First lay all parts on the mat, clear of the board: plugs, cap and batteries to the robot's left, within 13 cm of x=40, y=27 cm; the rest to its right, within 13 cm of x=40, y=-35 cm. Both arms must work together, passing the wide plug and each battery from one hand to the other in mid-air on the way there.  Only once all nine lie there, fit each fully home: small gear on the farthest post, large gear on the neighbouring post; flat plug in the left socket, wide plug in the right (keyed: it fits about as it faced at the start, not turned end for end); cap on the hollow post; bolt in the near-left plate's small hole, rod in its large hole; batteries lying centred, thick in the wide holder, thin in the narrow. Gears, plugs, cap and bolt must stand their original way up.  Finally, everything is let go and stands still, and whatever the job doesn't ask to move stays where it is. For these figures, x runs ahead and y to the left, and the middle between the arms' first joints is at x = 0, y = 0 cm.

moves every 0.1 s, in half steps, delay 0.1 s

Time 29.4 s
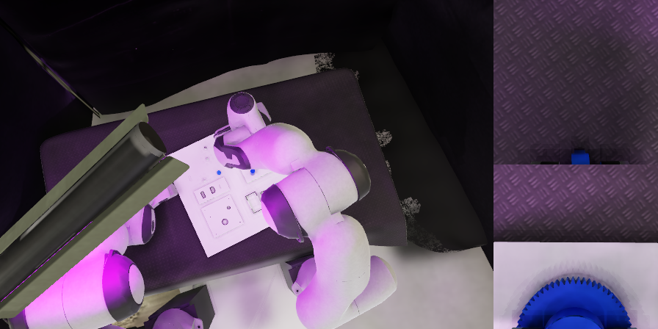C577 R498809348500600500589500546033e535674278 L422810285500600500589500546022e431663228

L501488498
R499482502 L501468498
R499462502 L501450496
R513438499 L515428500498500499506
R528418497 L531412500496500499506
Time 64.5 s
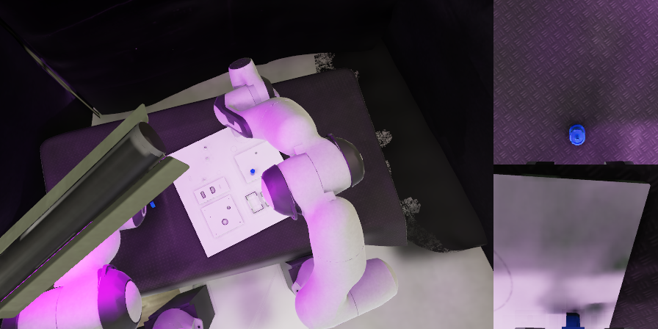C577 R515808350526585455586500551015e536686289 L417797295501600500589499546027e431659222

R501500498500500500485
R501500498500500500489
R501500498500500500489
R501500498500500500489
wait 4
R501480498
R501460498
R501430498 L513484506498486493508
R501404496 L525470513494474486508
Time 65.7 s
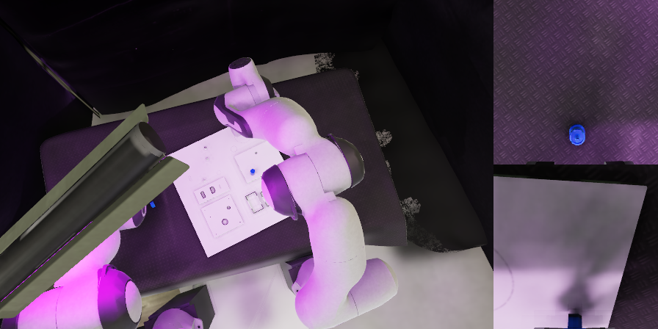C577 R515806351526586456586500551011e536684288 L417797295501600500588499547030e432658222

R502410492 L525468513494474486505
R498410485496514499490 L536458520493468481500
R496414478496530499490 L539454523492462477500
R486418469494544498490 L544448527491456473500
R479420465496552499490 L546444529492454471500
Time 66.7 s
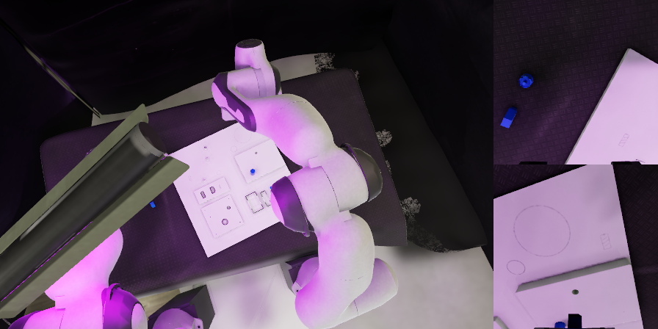C577 R505782347503586449600501508011e540672279 L430780301529596498552486584034e436654215

R440454442496556499490 L547442532490452468500
R437456443498556499490 L547442532490452468500
R437458445498556499490 L547442532490452468500
R438458445499558498490 L547440532492452469500
R440456446501558498490 L547440532492452469500
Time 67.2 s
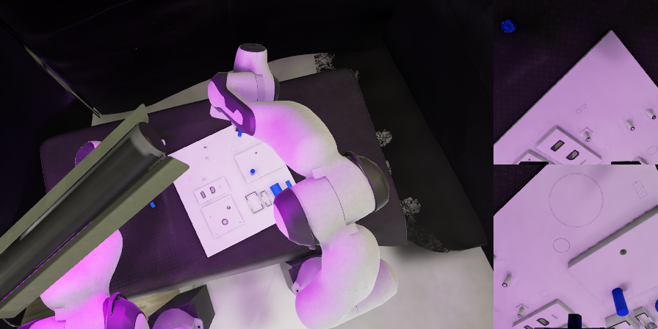C577 R494776339486585449596501474011e541666273 L438771306544590504522485596034e437653212

R440456446501558498490 L547440532490452468500
R441456444500556500490 L548440530490452468500
R441456444500556500490 L547440532490452468500
R441456444500558500490 L547438532492452469500
R441458444498558499490 L548438530492452469500
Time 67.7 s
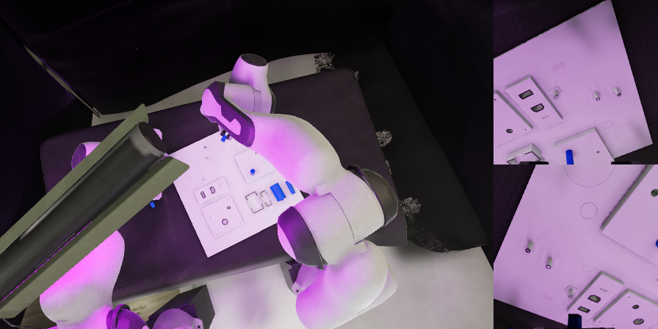C577 R482770333469585458581501442011e542660264 L446761311556581515490489599034e439651208

R443458445498556499490 L548438530492454469500
R461466454498540499490 L536454520494468478500
R466468457499536498490 L534460518493470479500
R469472462498536499490 L531464515493472479500
R466474466500536500490 L531466515493472479500
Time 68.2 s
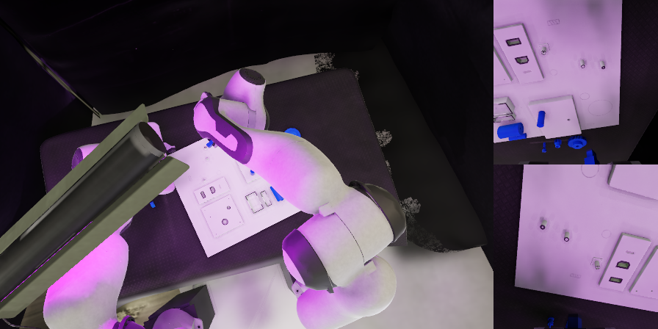C577 R473765327459585468563500422011e543656257 L452752315562574525466496594034e442650204

R471478469500528500490 L526474511496478484500
R475478470500522500490 L519482507499486489500
R478480473498520499490 L513490504500492494500
R480480476498520501490 L510496503499494496500
R480480476498518501490 L508498502499494496500
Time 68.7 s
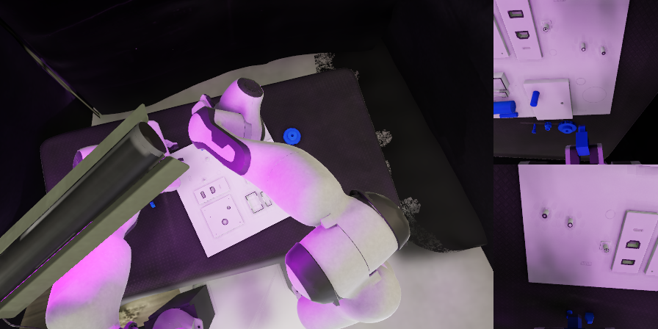C577 R469763324455586474551500414011e544654253 L454750316563572529459500591034e443650203

R480482476499518502490 L508498502501496496500
R480482476500518500490 L508496502
R482484476500514500490 L505496504
R486484477498510499490 L503498503
R491486481498508501490
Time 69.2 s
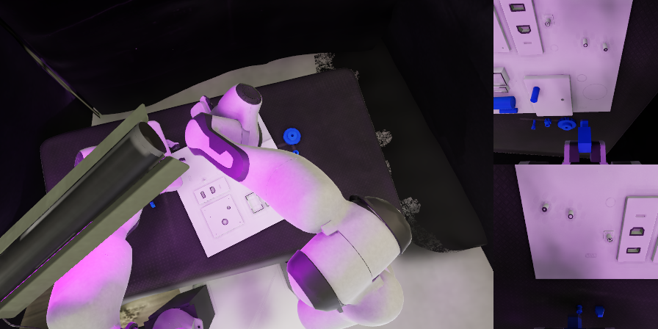C577 R467762322454586478544501410011e544653250 L456749316564571529458501591034e443650203

R494488486 L496500501
R494490486 L496502501
R494490486
R495492488
R496494491
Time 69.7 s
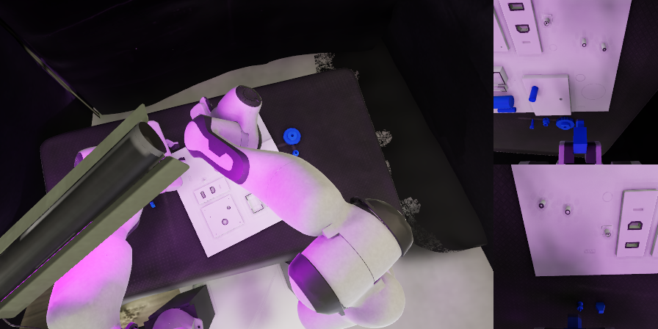C577 R466761321453585478542500409011e544653249 L455749316564571530457500590034e443650203

R499496496
hold
hold
hold
hold
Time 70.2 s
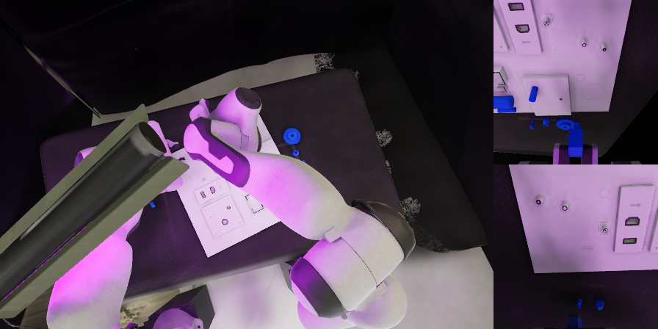C577 R466760320452585478542500409011e545652248 L455749316564571530457500590034e443650203

hold
hold
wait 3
L508520502
L515538504
L515540504
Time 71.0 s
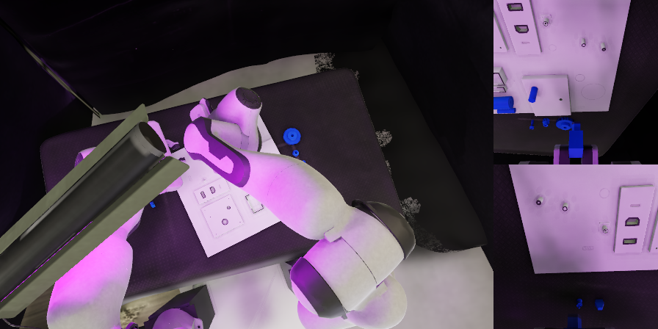C577 R466760320452585478541500409011e545652248 L455750316564571531457499590034e443650203

L522544510
L525542515498502499500
L526538518
L526534520
L521526520
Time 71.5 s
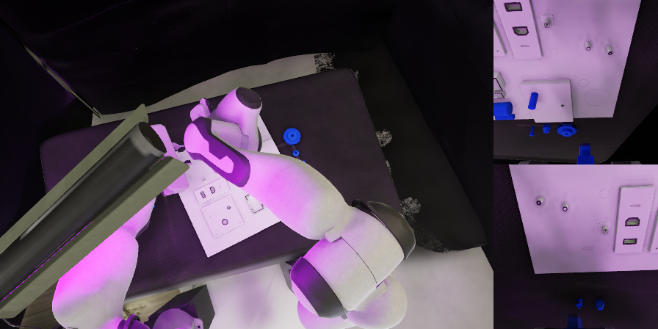C577 R466760320452585478541500409011e545652248 L459757316564571530457500591034e442651207

L519522522
L516518523
L518518524
L518518524
L516516523
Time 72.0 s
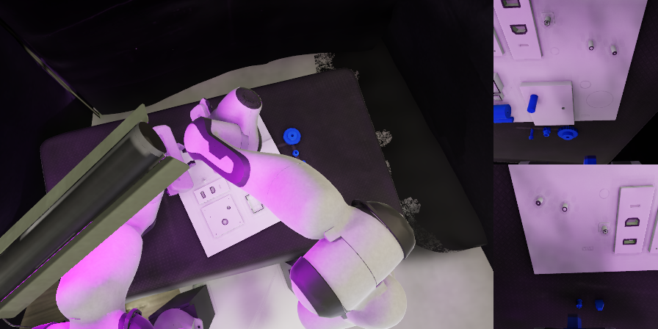C577 R466760320452585478541500409011e545652248 L461760317564571530458500591034e442651209

L512512522
L509510521
L507506521
L507506519
L507504519
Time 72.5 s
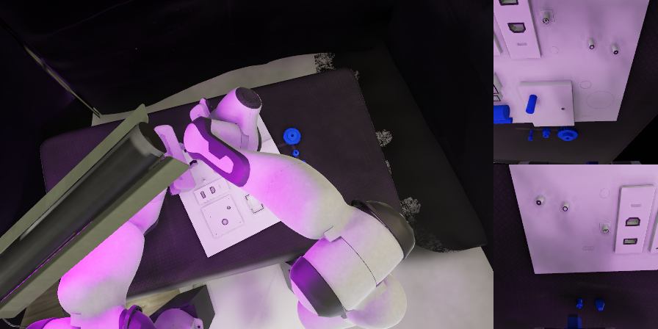C577 R466760320452585478541500409012e545652248 L462761317564571530458500591034e441652211

L507506519
L506506516
L503506511
L500504506
hold
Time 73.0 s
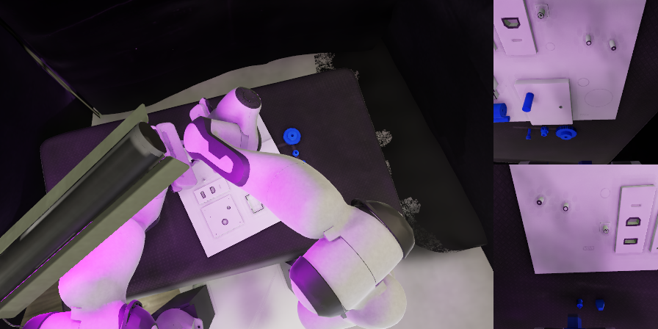C577 R466760321452585478541500409012e545653249 L463762320564571530458500591034e441653212

hold
L499496498
L499496498
L499496498
L499496496
L499496496
L499496496
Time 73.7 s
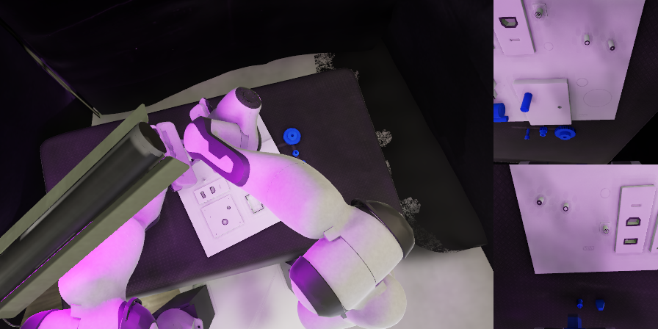C577 R466760321452585478542500409012e545653249 L463762320564571530458500591034e441653213

L499496496
L499496496
L499496496
L501498496
L501498496
L501500496
L499500496
L499502496
L499502496500502500477
L501500496500502500477
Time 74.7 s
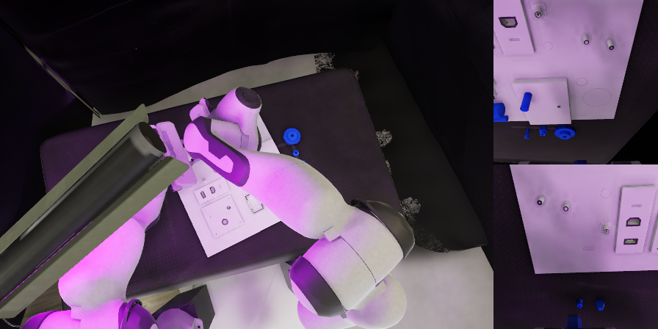C577 R466760321452585478542500409012e545653249 L463761320564571530458500591021e441653213

L501500498500502500490
hold
hold
hold
L501500498500502500489
L501500498500502500489
